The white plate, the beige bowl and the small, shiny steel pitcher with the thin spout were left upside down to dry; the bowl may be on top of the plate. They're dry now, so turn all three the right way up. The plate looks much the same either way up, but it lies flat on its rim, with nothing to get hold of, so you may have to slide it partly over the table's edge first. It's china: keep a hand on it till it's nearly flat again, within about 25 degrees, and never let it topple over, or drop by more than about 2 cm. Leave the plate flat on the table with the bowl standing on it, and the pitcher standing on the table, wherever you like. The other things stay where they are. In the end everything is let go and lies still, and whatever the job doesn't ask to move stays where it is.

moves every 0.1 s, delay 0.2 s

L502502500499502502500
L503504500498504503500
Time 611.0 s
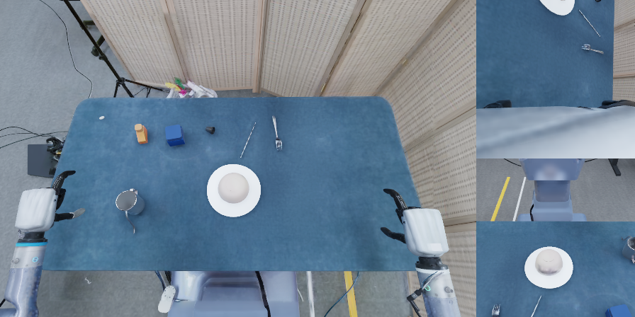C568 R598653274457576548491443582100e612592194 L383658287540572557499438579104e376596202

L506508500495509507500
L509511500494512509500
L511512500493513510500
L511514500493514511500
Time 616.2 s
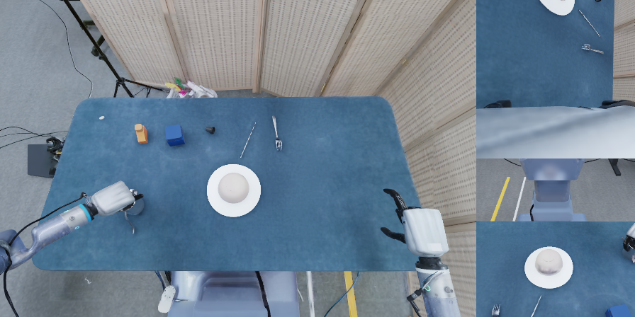C568 R598653274457576548491443582100e612592194 L404696287501600494584502554068e387596230

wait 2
R495500502499500502500 L500496499
R490501503497500503500 L500491499
R481502506495499506500 L506482503499498497490
R475502509493499509500 L512473508498496494490
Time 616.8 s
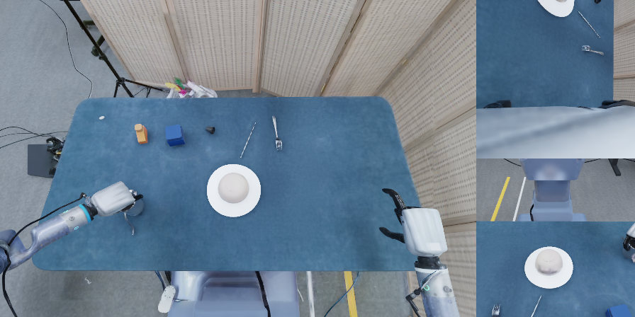C568 R597653274455576547492444582100e612592195 L404696286501600493584503554068e387595230

R471503510492499511500 L520471511496493491490
R471502510492499511500 L525472512494490488490
R470503510492499510500 L529473513493490487490
R470502511492499510500 L529473514493490487490
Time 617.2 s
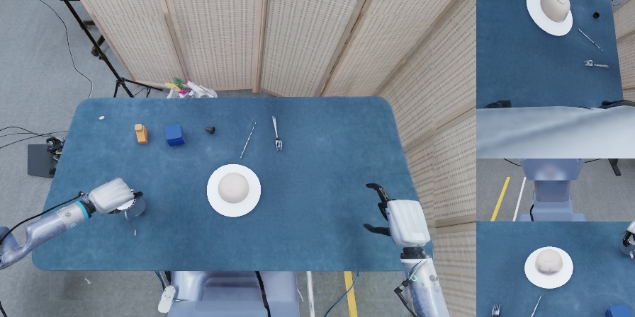C568 R585655278443573538499453588100e612588199 L410688286513598484578500562068e388586232

R470502510492499511500 L529474513493490487490
R470502510492499511500 L529475512493490487490
R470503510491499511500 L529480512493490487490
R470503511492498511500 L530483513494490486490
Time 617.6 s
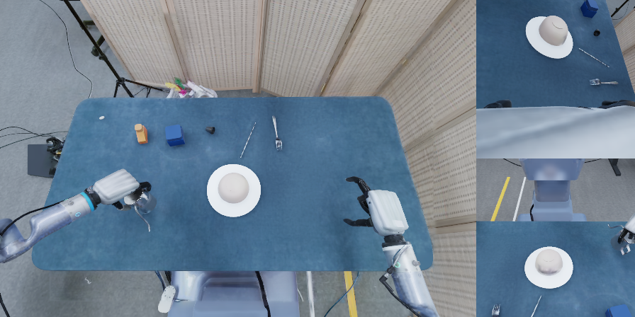C568 R574656281433568530503462593100e611586204 L420680288531592475569496572068e390580234

R470503511492498510500 L530486512493489486490
R469503510492499510500 L531487511492489486490
R468502510492499511500 L531488511493490486490
R468503510491499511500 L531488511493490486490
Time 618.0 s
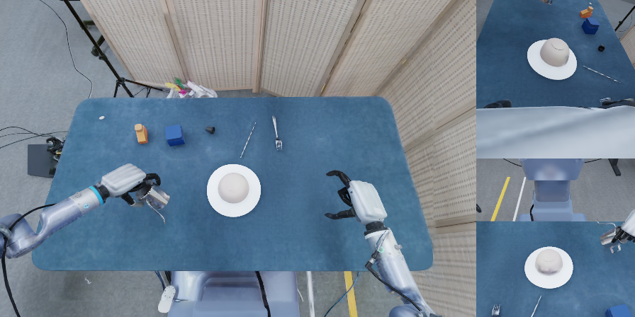C568 R561657286422559520507476597100e609585211 L432676291554579470554495584068e392578236

R468503510491499511500 L531488510492489486490
R468503509492499511500 L531488510492490486490
R468503509492499511500 L531488511492490486490
R468503510492498511500 L531488511493489486490
